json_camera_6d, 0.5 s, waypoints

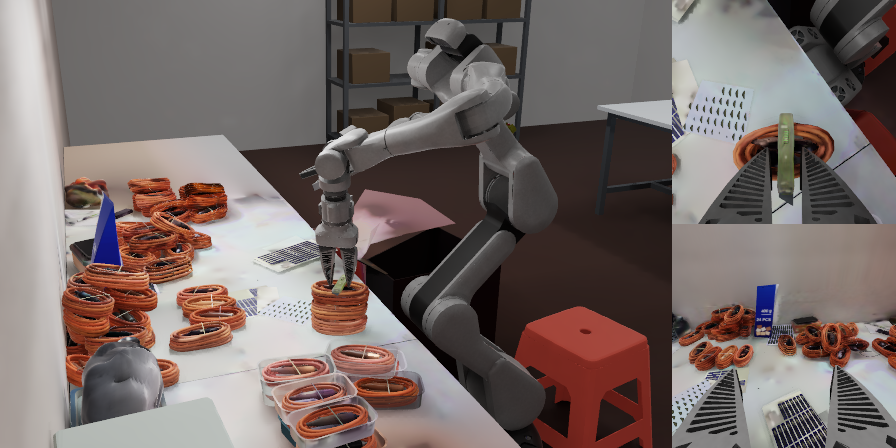R -81 -133 2197, -87 46 -16, -33 -32 89, 119. L 10 141 1808, 4 87 49, 97 8 -22, 39. Camera 893, 0 -94 -34
{"right": {"position": [-0.081, -0.133, 2.197], "rotation": [-0.359, -0.830, -0.426, -0.327, -0.315, 0.891], "gripper": 0.119}, "left": {"position": [0.010, 0.141, 1.808], "rotation": [0.231, -0.490, 0.840, 0.972, 0.078, -0.222], "gripper": 0.039}}

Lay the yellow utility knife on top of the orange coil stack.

{"right": {"position": [-0.081, -0.133, 2.197], "rotation": [-0.359, -0.830, -0.426, -0.327, -0.315, 0.891], "gripper": 0.119}, "left": {"position": [0.012, 0.119, 1.797], "rotation": [0.231, -0.487, 0.842, 0.972, 0.075, -0.224], "gripper": 0.039}}
